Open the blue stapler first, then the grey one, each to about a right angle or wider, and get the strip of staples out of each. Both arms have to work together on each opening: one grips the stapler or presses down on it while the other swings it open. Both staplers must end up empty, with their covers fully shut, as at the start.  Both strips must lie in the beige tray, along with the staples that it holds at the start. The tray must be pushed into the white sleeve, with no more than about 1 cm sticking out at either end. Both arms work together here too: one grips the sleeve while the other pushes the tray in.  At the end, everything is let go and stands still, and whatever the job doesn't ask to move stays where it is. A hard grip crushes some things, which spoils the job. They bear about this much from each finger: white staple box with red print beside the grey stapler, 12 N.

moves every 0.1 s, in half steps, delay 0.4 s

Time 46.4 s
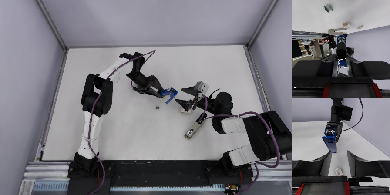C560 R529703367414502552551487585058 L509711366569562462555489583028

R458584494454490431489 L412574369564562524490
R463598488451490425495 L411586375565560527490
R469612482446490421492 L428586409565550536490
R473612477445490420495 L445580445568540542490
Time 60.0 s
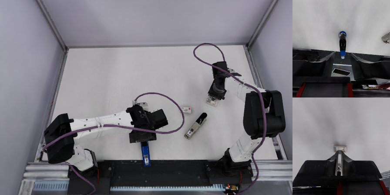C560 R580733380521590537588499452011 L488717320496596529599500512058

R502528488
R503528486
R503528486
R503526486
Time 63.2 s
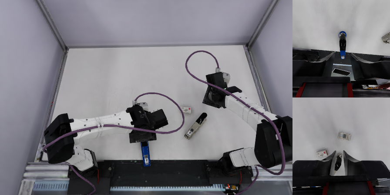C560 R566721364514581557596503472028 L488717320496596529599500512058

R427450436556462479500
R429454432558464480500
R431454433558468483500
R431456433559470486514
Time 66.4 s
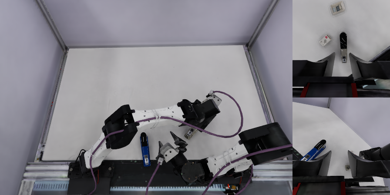C560 R511706319448505585574453548063 L552721343540581543571503429053

L496510495
L495510497
L495508497
L496502498
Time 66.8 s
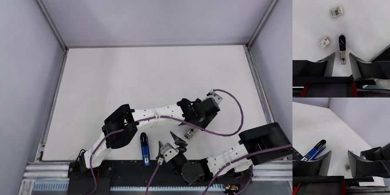C560 R511706319448505585574453548063 L554720344544579543570500429053

hold
hold
hold
hold
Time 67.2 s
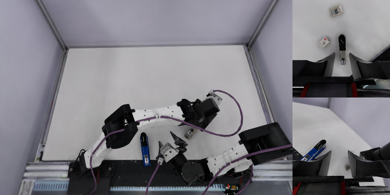C560 R511706319448505585574454548063 L554721343543580542570500429053

L504516505499498502500
L511530510499494502500
L517542515499492502500
L523540521501490498500
L530520525502490492500
L536498530505490487500
L538480531506490485500
L536474530506490485500
L530472525505492487500
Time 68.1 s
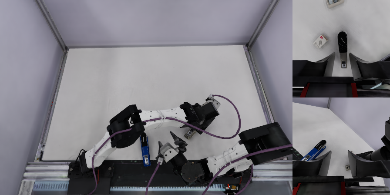C560 R511706319448505585574454548063 L553733343537584540570503429053

L526474520506492489500
L522472518506494489500
L522472518506494489500
L519472516506494489500
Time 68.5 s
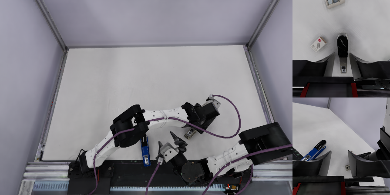C560 R511706319448505585574454548063 L555735345538583541571502430053

L519472516506494489500
L517474515505494491500
L513478514504494493495
L507488508503496495495
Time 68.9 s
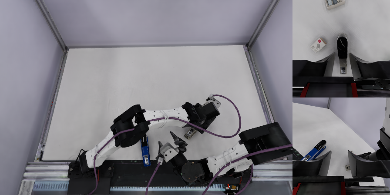C560 R511706319448505585575454548063 L556735345538583541572502430053

hold
L496506498
L495506497
L493508496
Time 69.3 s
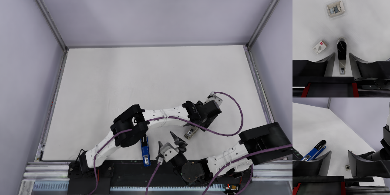C560 R511706319448505585575454548063 L558731347541580544573500432048

L493508496498500504460
L493508496498500504460
L493508496498500504463
L493508496498502504473
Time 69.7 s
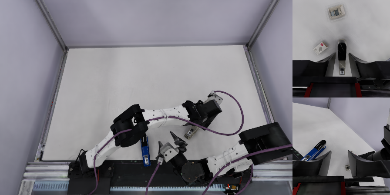C560 R511706319448505585575454548063 L559730348541579545574500433048

L493508496498502504473
L493508496498502504473
L493508496
L493506496
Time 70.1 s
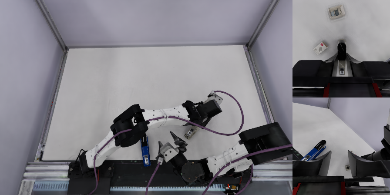C560 R511706319448505585575454548063 L559730348541579545574500433028

L495506497
L495506497
L493500496491500500490
L492492498483500498490
L489484499463498492490
L487476500448498487490
L488468498435496482490
L497458496431496478490
L504454488427496471490
L510460480425498470490
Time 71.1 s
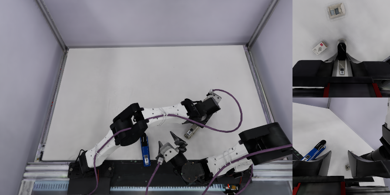C560 R511706319448505585575454548063 L557731348542583536574491434028

L499450468422496473490
L492432462421494475490
L467390451424490481490
L452350448431486485490
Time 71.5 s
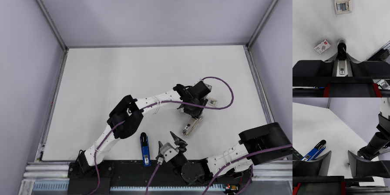C560 R511706319448505585575454548063 L553728353549586513576466445028

L438324450435480487490
L430298453438476484490
L421312452439472480490
L411350450436470480490
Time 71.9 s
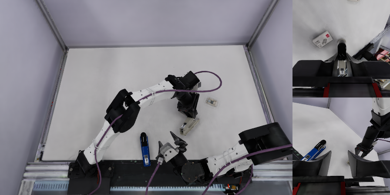C560 R511706319448505585575454548063 L545727350549586487580450467028

L400410441429472486490
L401452442424472490490
L408480448426472491490
L416486454430472487490
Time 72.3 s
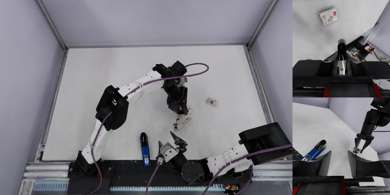C560 R511706319448505585575454548063 L533712348552582476583445490028

L434476462442474481490
L450468470450478479490
L476456481465484475490
L493448487477488475490
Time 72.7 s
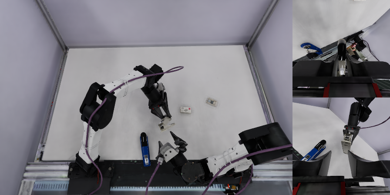C560 R511706319448505585575454548063 L511716341553573457585454526028

L508442488484492474490
L516440490490496477490
L521438495492496476490
L521438498494498477490
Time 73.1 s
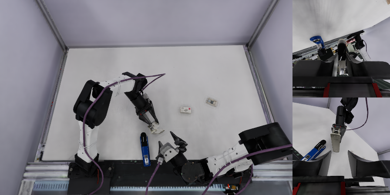C560 R511706319448505585575454548063 L501721338557565450581462544028

L520438497496498478490
L520438497495498479490
L517442498494496481490
L517450498495498484490
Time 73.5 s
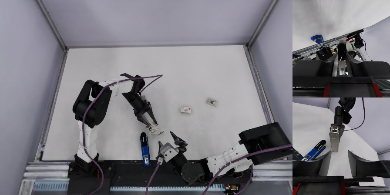C560 R511706319448505585575454548063 L501721337558563449581462545028

L514464498495498488490
L511480501495498493490
L506490501
L504496502
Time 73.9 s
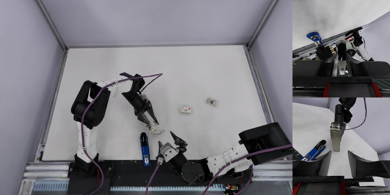C560 R511706319448505585575454548063 L502716337562559449578458546028

hold
hold
L499504502
L499506502
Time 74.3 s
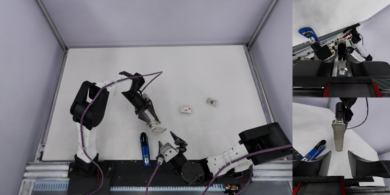C560 R511706319448505585575454548063 L503713337565556448576456548028

L499506502
L500506500
L500506500
L500504500
L499504502
L499504502
L499504502
L500504500
L500504500
R490502520 L500504500
R478504538 L499504502
R470506554500502500500 L499504502
R463508555 L500504500
R460506542498494499500 L500504500
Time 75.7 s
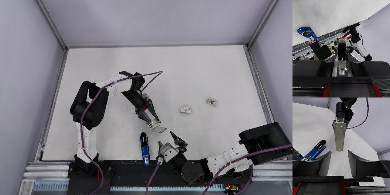C560 R511706319448505585575454548063 L503713337565555448576456548028

R461502536499492502500 L500504500
R467500526499492502500 L497504501
R475506518500492500500 L498504499
R482506509500492500500
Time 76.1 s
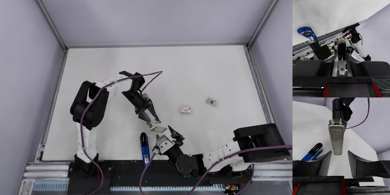C560 R508707328452506588576453545063 L503713337565555448576456548028

R487502504500494500500 L498504499
R489502503
R491500504
R494502503
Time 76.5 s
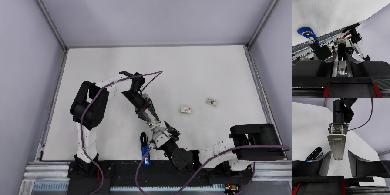C560 R505707331451507587576454546063 L503713337565556448576455548028

R494502503
R495502502
R495502502
hold
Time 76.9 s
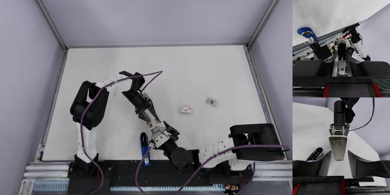C560 R504707331450507586575454547063 L503713337565556448576455548028

hold
hold
hold
R500498500499500502460
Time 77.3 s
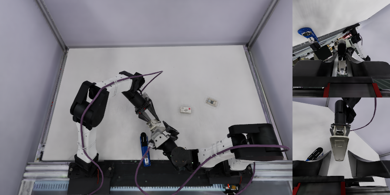C560 R504707331449507586574453548063 L503713337565556449576456548028

R500500500500500500460
R502500501500500500460
R502500501500500500464
R502500501500500500464
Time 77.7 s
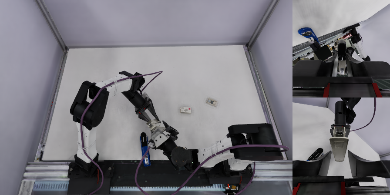C560 R504707331449507586575454548052 L503713337565556449576456548028

R502500501500500500464
hold
hold
hold
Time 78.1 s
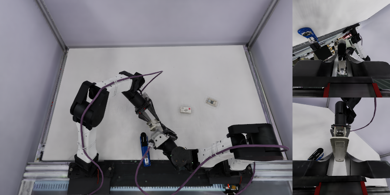C560 R503707331449507586575454548037 L503713337565556449576456548028

hold
R503502504497502501490 L494502508505498507490
R502506505494504503490 L488504519510496512490
R500514513487508504490 L474506541522490527490
R500522522480512508490 L463508564533484540490
R500530531478516509490 L453508582544482550490
R499532533475516510490 L450506589550482555490
R497536532474516511490 L450502589554482557490
R497542532474516511490 L450502589555482560490
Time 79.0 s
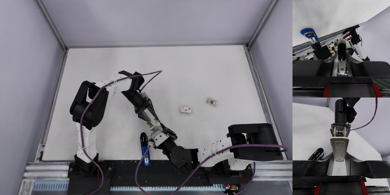C560 R503709333450510586576457549037 L501714340563561452577459548028

R496544529473516513490 L452500588556484561490
R496544529473516513490 L451494590559484560490
R498538526474514511490 L459484584560486558490
R499532524474514511490 L464476578559488555490
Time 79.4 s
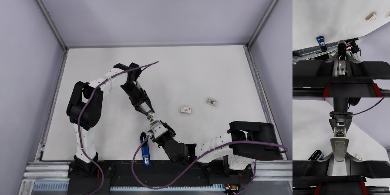C560 R503713338456518588581466548037 L496716352550582471582467547028

R498522521469514504490 L465472576554490548490
R493516521462514499490 L465470576548492543490
R492510520458512494490 L463470576542492537490
R495506518457510491490 L470472572537494533490
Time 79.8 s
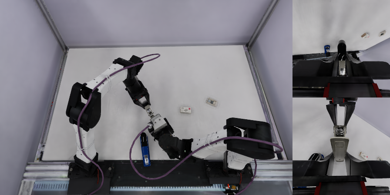C560 R503719342460527588586476546037 L491717363529595492586477545028

R503508513455510490490 L479484566528496528490
R506510510454510490490 L484492562524496524490
R509512509453510487490 L488502559517498520490
R506512510453508487490 L490508558511500517490
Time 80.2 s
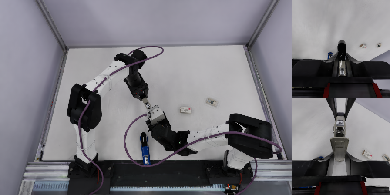C560 R501721347466542584588483544037 L487713374512599512589484543028

R503514511454508490490 L490514558508502515490
R502514510454508490490 L489518555503502515490
R499514506455506490490 L489520548503502515490
R497512505457506491490 L487516547506502514490
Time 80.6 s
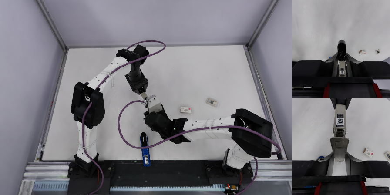C560 R501722350472561574589488543037 L485713381504598518590488542028

R499510502466504492490 L488512537507502513490
R501506498474504493490 L489506530508500511490
R500502496484504496490 L493496523507500508490
R500498496492502498490 L493490519510500507490
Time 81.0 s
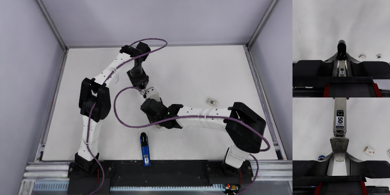C560 R501724353478577559590494542037 L485718388500599516591493541028

L493486519510500507490
L493486519511500506490
L494486520511500506490
L494486520511500506490
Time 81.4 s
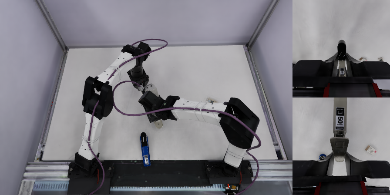C560 R501725353480584551591496542037 L485720389498599514591496541028

L494488520511500506490
R504504497 L495492518511500506490
R506506497 L499498515510500503490
R507506495 L499498515508500502490
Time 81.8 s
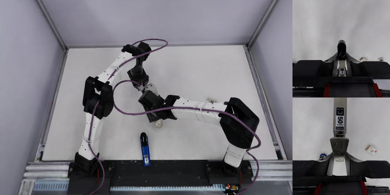C560 R501724353479584551591497542037 L484720389497599514591497541028

R507506495 L498498512505500503490
R508506497 L496498512505498503490
R508504497 L497498510
R507504495 L495500509
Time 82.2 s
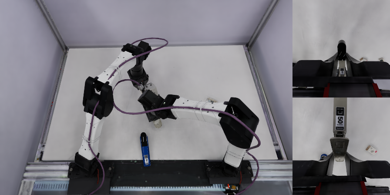C560 R500724353479584551591498541037 L484719389496599515592497540028

R507504495 L498500508
R506504497 L498500508
R506504497 L499500506
R506504497 L499500506
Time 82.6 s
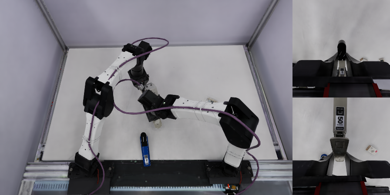C560 R500724353479584551591498541037 L484719390496599516592498540028

R506504497 L499500506
R508504497 L500500504
R508504497 L500500504
R506504497 L500500504
R506504497 L500500504
R506504497
R506504497
R505502494508498497490 L498496495501498498490
R506500489516498499490 L498488486502498496490
R507494481534496504490 L500476466504496493490
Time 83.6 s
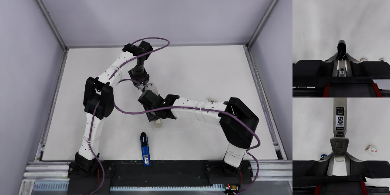C560 R500724354480584551592498540037 L485719390495598517592498539028

R505484469549494510490 L498464443501494489490
R502472465563490512490 L496448428503492486490
R501462471571490514490 L496436428507492481490
R500466478571490514490 L502454427498494474490
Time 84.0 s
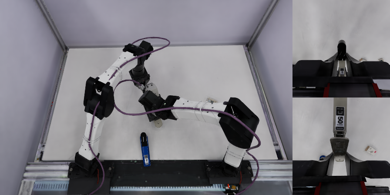C560 R501726354480581555592496540037 L486720390496598518592497539028

R500472478571490514490 L508474423485496468490
R502470479567488514490 L515492418472500463490
R502466479565488513490 L520500413465500459490
R498452479555488506490 L520498413458502451490
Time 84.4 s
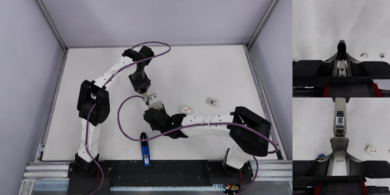C560 R502724347471560575590490543037 L487714378500598518591492541028

R490440481548488502490 L517494414453504447490
R486430479541488499490 L519488411448508444490
R488428476538488497490 L524486405445510440490
R491426470536488496490 L533480398444512439490
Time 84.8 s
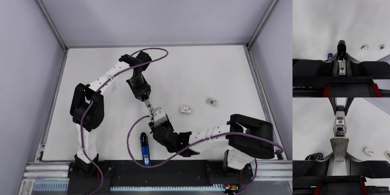C560 R505725343464537586587481545037 L490716368515599506589484543028

R492422467536486496490 L539476390442514438490
R492420464533484497490 L544468385440516438490
R490420463533482497490 L545466382438516437490
R487428469528484499490 L543468387440518442490
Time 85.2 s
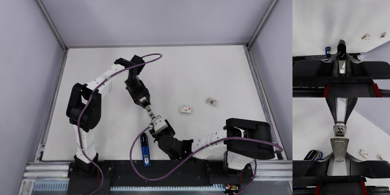C560 R505720339461526588583469546037 L493718360536592486586473543028

R487436473525484499490 L540472392442518447490
R486446479519486503490 L533474409448516457490
R484452483515486506490 L522476422453510465490
R482456486511488510490 L513476432461506475490
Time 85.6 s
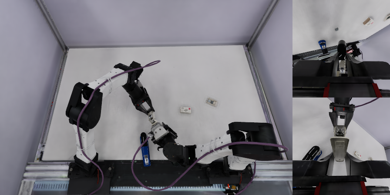C560 R506714334457517589578458546037 L499716349554578468581461543028

R479460489507490513490 L504476439464504483490
R480462492506490514490 L502476445466502487490
R480462492505492516490 L501478446467502490490
R480464492503492515490 L500478448467502490490
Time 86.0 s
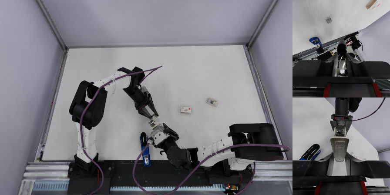C560 R507712333455514588574451545037 L503716344562566458578453542028

R480466492502492517490 L500480448468502492490
R481468493501492516490 L499480454469500495490
R483472498501496516490 L499482463474500498490
R488476501500498513490 L500484473479500498490
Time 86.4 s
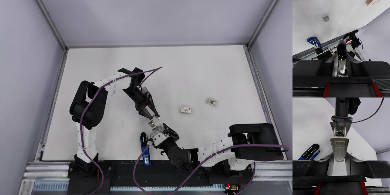C560 R507711332454512588573449545037 L503715343564564457577451542028

R493482505500502513490 L503488481485500499490
R497488505499502511490 L505492487488498501490
R497492505498504508490 L505496494493498501490
R502494505499504506490 L505498498
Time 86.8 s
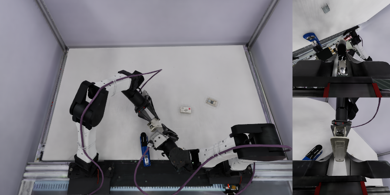C560 R505709331450511586572451548037 L502714339565558451576453545028

R503496506498506504490 L504498502
R503498506498506504490 L503498504
R503498506 L503498504
R502498505 L503498504
